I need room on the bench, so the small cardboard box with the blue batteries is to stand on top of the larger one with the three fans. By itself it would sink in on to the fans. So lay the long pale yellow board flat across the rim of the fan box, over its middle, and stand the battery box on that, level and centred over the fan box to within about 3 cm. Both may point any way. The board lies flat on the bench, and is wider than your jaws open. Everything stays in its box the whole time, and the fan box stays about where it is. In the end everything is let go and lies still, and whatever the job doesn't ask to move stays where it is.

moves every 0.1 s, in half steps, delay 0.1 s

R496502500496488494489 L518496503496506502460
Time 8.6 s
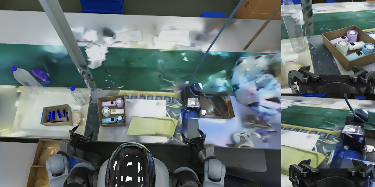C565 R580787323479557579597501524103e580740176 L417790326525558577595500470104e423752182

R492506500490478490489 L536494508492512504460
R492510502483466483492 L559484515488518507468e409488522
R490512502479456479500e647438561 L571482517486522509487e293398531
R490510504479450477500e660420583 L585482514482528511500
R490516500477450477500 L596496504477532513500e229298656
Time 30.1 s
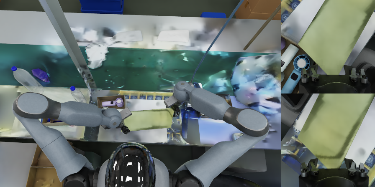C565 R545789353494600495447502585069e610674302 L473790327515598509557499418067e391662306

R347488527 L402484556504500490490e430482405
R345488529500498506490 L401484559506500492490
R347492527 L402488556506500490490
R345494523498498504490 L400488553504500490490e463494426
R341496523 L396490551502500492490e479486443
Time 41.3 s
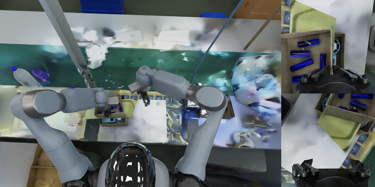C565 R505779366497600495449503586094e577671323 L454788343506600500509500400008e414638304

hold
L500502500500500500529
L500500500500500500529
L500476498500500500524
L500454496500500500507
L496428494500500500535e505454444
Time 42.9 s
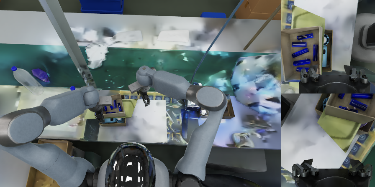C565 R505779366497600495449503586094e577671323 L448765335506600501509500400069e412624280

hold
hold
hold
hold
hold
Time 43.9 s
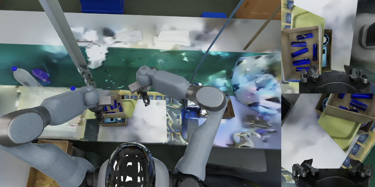C565 R505779366497600495449503586094e577671323 L448765334506600501509500400069e412624280

done
